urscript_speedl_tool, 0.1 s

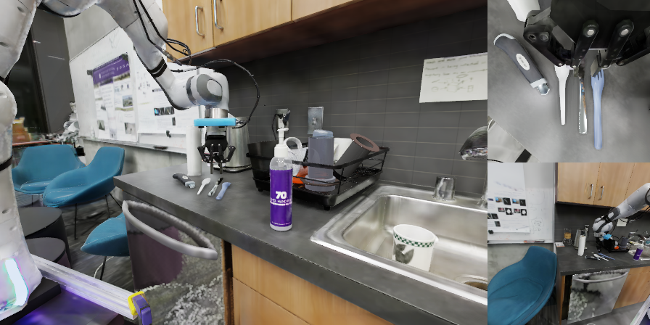R -102 188 818, -2 97 -26, 100 1 -7, 30. Camera 240, -1 19 98, 100 3 0

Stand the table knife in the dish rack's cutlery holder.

speedl(in_tool([-0.002, 0.000, 0.017, 0.00, 0.00, 0.00]), a=5)
rq_move(168)
